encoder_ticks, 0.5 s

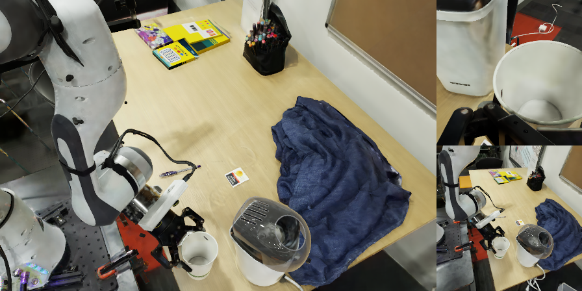R joints 10 21 -17 -159 -128 126 1, 356 -204 119, 43 -75 -51, -86 -51 2, 82. Camera 261 -475 904, 30 55 -78, 88 -47 0
2160,2293,1856,238,594,3482,2062,82

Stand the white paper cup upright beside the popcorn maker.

2075,2356,1804,307,465,3528,2116,82
